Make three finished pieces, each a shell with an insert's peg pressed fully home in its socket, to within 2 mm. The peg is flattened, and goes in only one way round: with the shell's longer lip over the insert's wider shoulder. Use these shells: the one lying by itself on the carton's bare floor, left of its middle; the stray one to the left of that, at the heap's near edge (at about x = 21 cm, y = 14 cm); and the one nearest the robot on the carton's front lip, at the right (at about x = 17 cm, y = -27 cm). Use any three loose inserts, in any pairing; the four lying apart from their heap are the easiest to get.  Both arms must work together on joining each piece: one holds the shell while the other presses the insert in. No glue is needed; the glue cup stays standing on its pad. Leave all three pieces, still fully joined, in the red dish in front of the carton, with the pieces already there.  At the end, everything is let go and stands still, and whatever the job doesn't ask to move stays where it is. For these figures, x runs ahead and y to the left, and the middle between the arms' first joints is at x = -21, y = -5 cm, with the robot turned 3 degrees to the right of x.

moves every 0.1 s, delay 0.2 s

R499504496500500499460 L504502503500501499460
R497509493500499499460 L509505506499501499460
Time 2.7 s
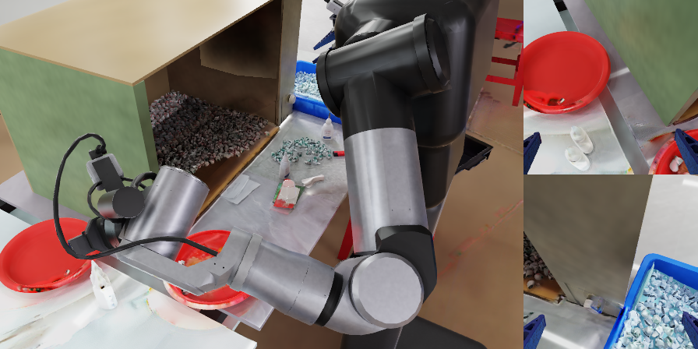C538 R540638565418557508512502599104e641554531 L438640389451558565580500560103e534610332

R497513489500499499460 L512506508499502498460
R496512490500499499460 L512506507500502498460
R497508492500499499461 L509505505500502499461
R497507492500499498476 L510505506499501499477
R497509490501499498491 L511506508499501498492
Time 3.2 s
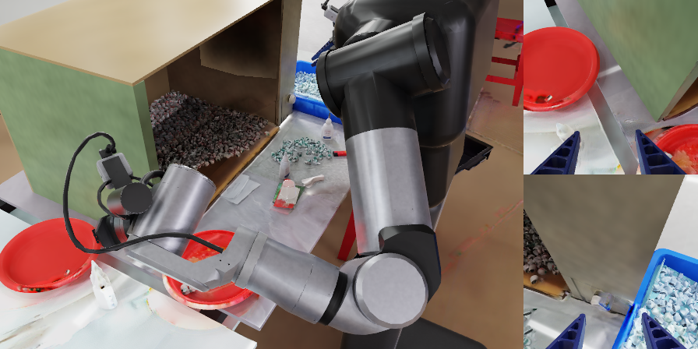C538 R538642561419559508510502599029e639555532 L442642392454560566582499558028e536611332

R498511487500498498500 L511506509499502498500
R498510487500498498500 L511507508499502498500
R497509488501498498500 L511507508499502498500
R497509488501498497500 L511507509
R497509488 L511506509499502498500
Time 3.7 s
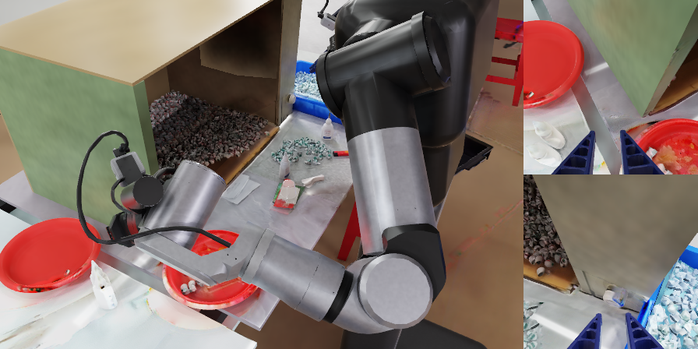C538 R537647556421561506508500600020e637555534 L447645396457562566583498556021e538611332

R498507492 L508504506
R499506491500499498500 L507504505499501498500
R498506489500498496500 L508506507
R498508486500498496500 L510506510498501498500
R498508487501498496500 L510506510498500497500
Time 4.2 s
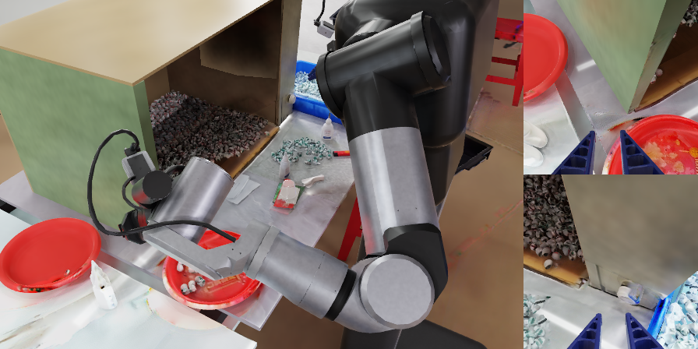C538 R536650551424565505506499600020e633554537 L451647399460564566584496554021e539611333

R499509486500498496500 L510506510498501498500
R498508486500499496500 L510506510498501498500
R499508487500499496500 L510506511
R499507488500498497500 L509504509499501498500
R499506489500499497500 L508504510499500498500
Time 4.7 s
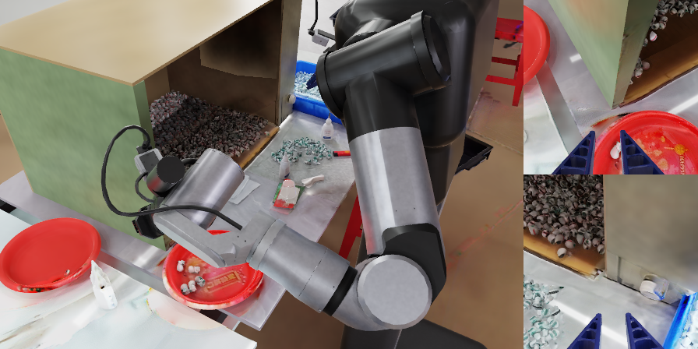C538 R535654544429570503502498600020e625550541 L456650404463568564584495554021e539612333

R499506488500499496500 L507505511498499498500
R499506486500498495500 L509506513498499498500
R499506486500498495500 L509505512499499498500
R499506486500498495500 L509505513499499498500
R499506486501498495500 L508505512498499498500
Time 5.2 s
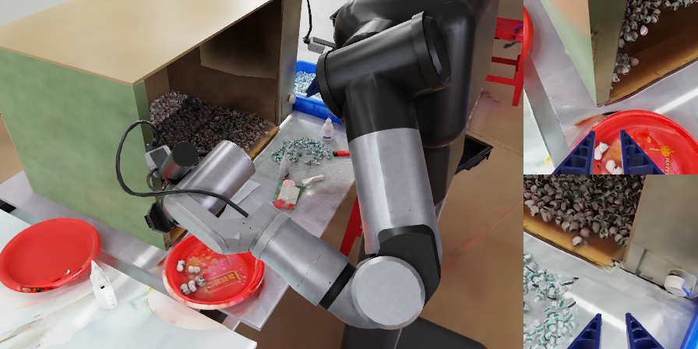C538 R534657538434575502500497600020e617548544 L460653409465571561582493556021e539614334

R498506487501498495500 L509505513498500498500
R499504489500498496500 L507504510
R499503491500499497500 L506504511499499498500
R500504490500499496500 L505505512499497497500
R500504487500498495500 L506504515499497498500
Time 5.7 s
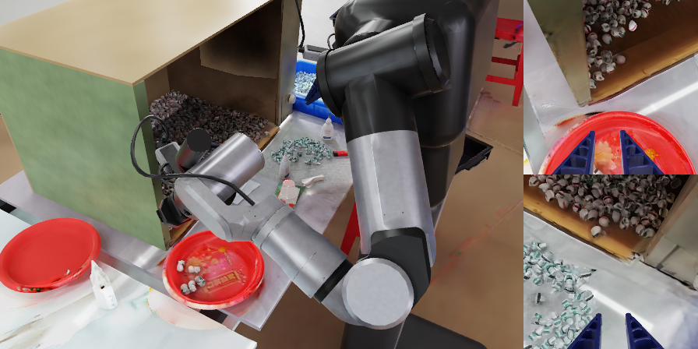C538 R533660533440580501497497600020e607546546 L464656413466574557581492559021e537616337

R499503487500498495500 L507505514498497498500
R499504488500498495500 L507504514498497498500
R499504488500499495500 L506504514499497498500
R498503488501499495500 L507504515499498498500
R498502490500498497500 L505503511
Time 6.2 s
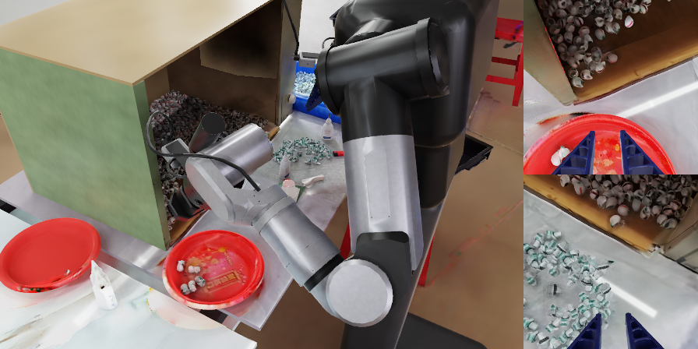C538 R533662527448585499494497600020e596543547 L466659420465578553576491564021e535620342

R498502490500498497500 L504503512499498499500
R499502489500499496500 L503505513498496498500
R499502487500498495500 L504503517499496498500
R499502487500498495500 L503503515499496498500
R498502488500499496500 L503504515499497498500
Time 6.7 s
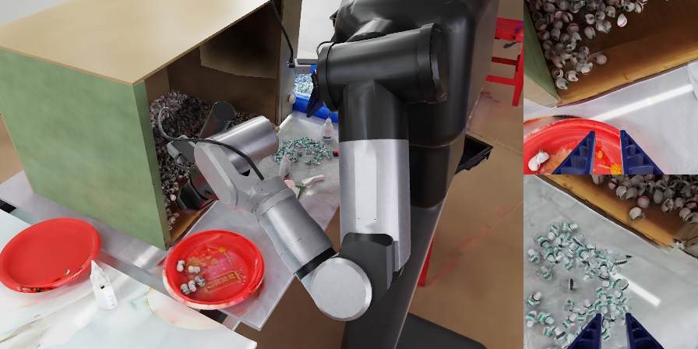C538 R533664521455589498491498600020e585541546 L468661425464580548572491569021e532625348

R498501489500499496500 L502504514499497498500
R499501490500499496500 L503504512499497498500
R498501491500498497500 L503503510499497499500
R499501493 L502502507
R499500494500499498500 L500502507500499499500
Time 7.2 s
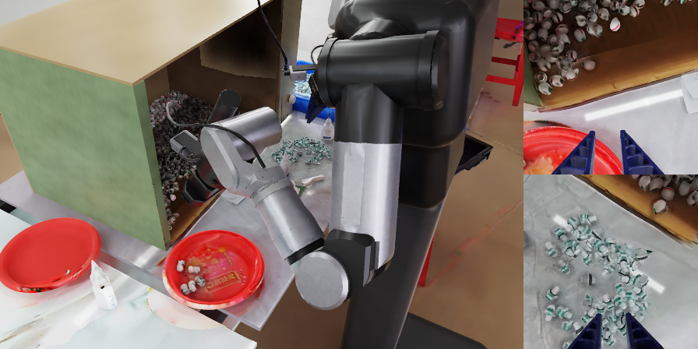C538 R533665515462592497489499599020e575539543 L469663431464582544567490574021e529628355

R500500493 L499502507500498499500
R498500492500499498500 L499502507
R500501493 L500502506499499499500e491500503
R499500494500500498500 L499502505499498499500e490499503
R500500495 L498502505
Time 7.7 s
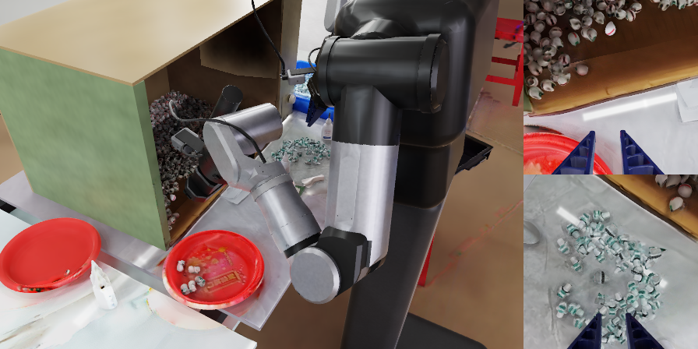C538 R533665512465593496488499599020e569538540 L469664435464583543565489575021e528630358

R498499495500499499500 L499502504499499499500
R499500496 L499502504
R499500495500499499500 L499501504500499499500
R500500496 L500501504
R500500496500500499500 L500501504500499500500e493498499
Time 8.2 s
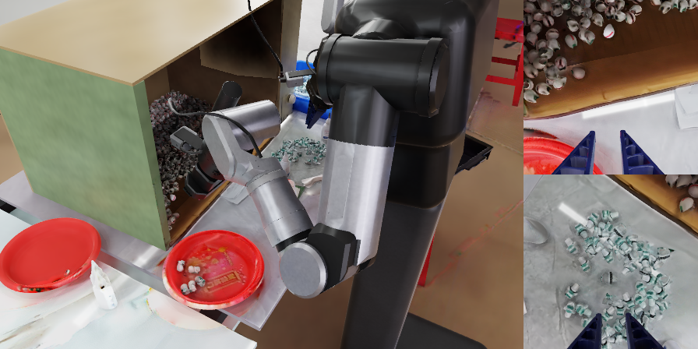C538 R533666510467594496487500599020e566538539 L469664437464584541563489577021e524630360

R499500496 L500501504e492497498
R499500496500500499500 L499501502499499500500
R500500496 L498501503
R499499496500499499500 L499502503
R499500497 L500502503500499499500
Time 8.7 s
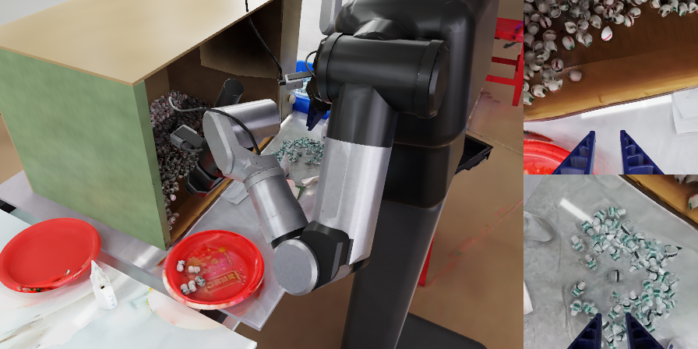C538 R533666508469595496487500599020e563538537 L468664438463584540562490578021e522630360

R499500497500499499500 L500501504e492498501
R499500497 L499501504499499500500e490497500
R499499497500500499500 L499501502
hold
Re502502502
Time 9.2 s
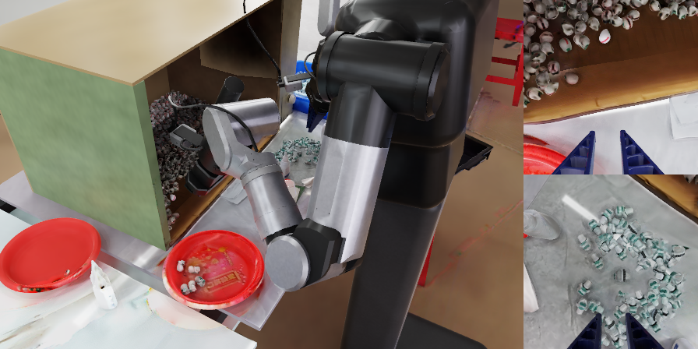C538 R533666506471596496486500599020e561537536 L468665440463584540561489579021e520629361

Re503502503
hold
hold
hold
hold
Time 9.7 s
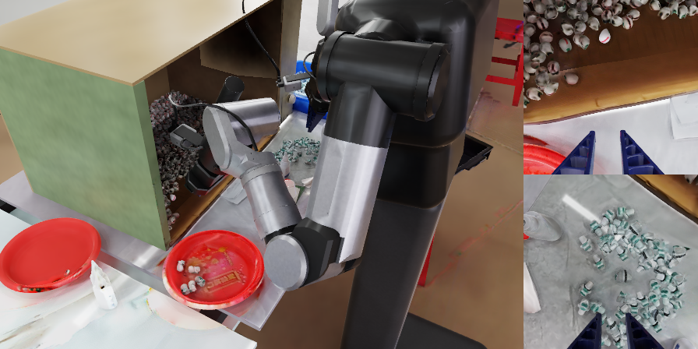C538 R533666506471596496486500599020e561538536 L468665440463584539561490579021e520629362

R497505499500496500500 L496502504500499500500
R495510497500493501500 L492505507500498501500
R495512496500491501500 L491506510500497501500
R496511496499492500500 L493506510
R497508497499493500500 L492505511500498501500
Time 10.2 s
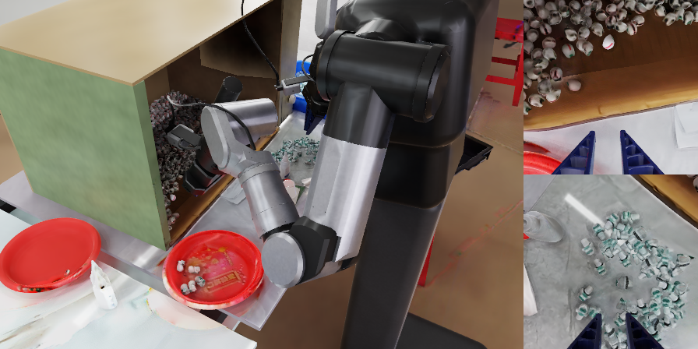C538 R532669506471595494478500598020e559540536 L465667442461584537559491581021e518630364

R498506498500494501500 L491505511499497502500
R499505498500494501500e502508505 L492504512499497501500e491500511
R498505498500493501500 L491504512499497501500e490500511
R498505498499494500500 L490504510499497502500
R498505498499494500500 L491505511500497501500
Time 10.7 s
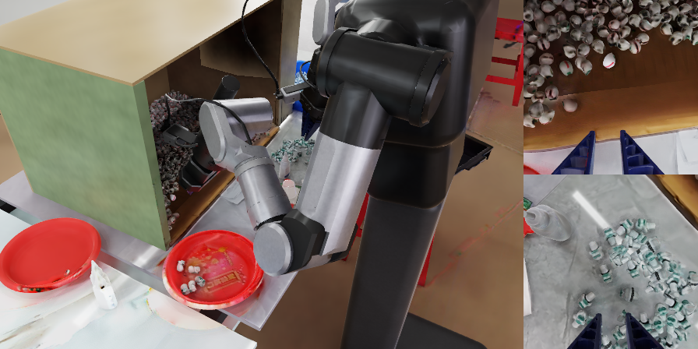C538 R530672505470595490466500594020e558543537 L460669446457584534554494584021e516631369

R500504500500496500500 L495503508
R501504500500496500500 L495504508500498501500
R501505499500494500500 L494505509499497502500
R501505499500495500500e503506504 L494505510
R501504499500495500500e504506505 L494505508500498501500
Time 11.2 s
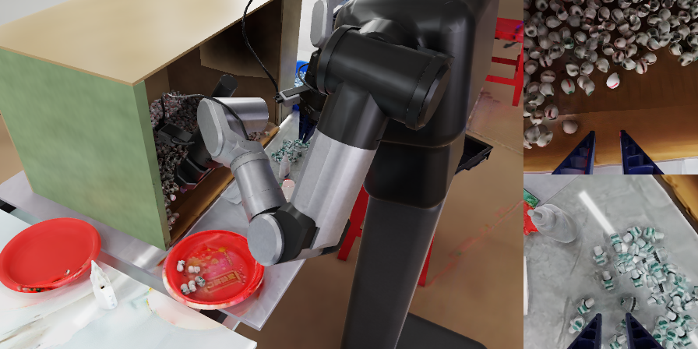C538 R529674504471595486457500590020e558545537 L456671450453583530550497586021e513631374

R499503499499496501500 L494504507
R499503499499496501500 L496504507500498500500e493498506
R499503499499497500500 L495503507
R499502499500497500500 L495503505499499501500
R500502500500497500500 L496503504
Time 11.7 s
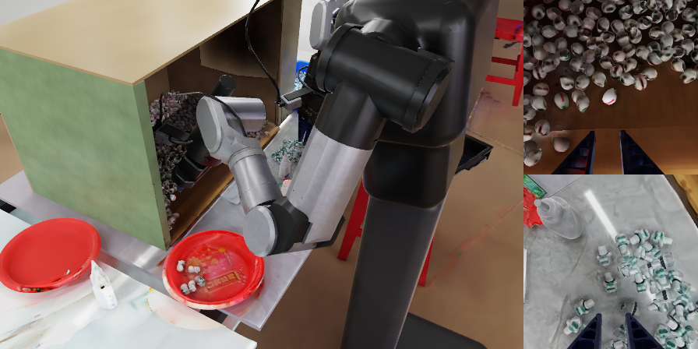C538 R529676503471594483450500587020e559547538 L453673454451583528547498588021e512631378

R501502500 L499502505
R501504500500498500500 L498502504500499501500
R501504499 L499503504
R500504499500498500500 L500504504e495498499
R499503499500497500500 L499504503e494497498
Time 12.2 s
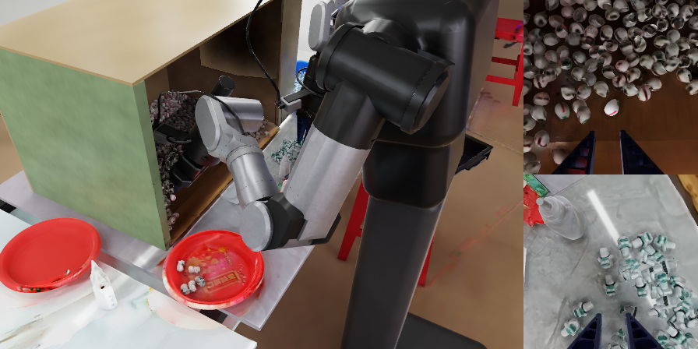C538 R529677503472594482447500585020e558548538 L452675455449582526546500589021e510631380

R500503498 L498503502
R500503499500498500500 L500503502
R500503499 L499503502
R499503499499498500500e503505504 L499503502
R500503498e504505504 L499503502
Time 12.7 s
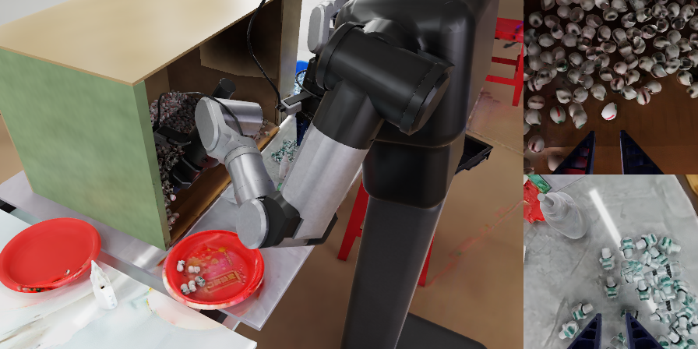C538 R528678503472594482445500583020e557549538 L451676455449582526546500589021e509630380

R499502499500499500500 L500503503500499500500
R500502499500498500500 L500503503
R499503499 L500503503
R500503499500498500500 L499503502
R500503499 L499502503
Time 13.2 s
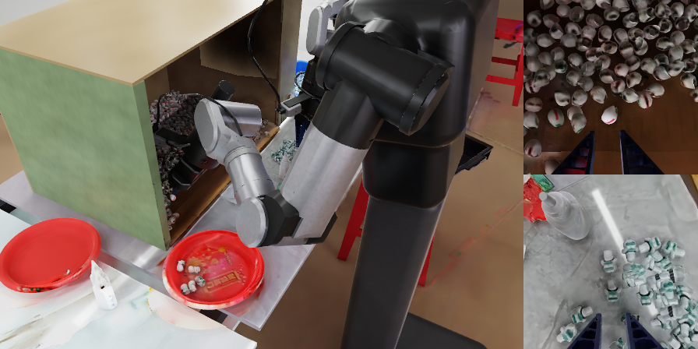C538 R528680503473594481442500582020e557551539 L450678456449582525545500590021e509630380

R500502499 L500501503
L501500502e496498499
L501500502e496498498
hold
hold
